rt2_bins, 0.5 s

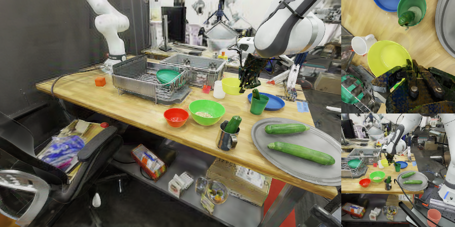R 631 -62 145, 26 -7 -96, -93 25 -27, 5. Camera 186 519 444, 74 -39 -55, -45 -89 2

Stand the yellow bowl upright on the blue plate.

0 124 79 191 128 128 125 255
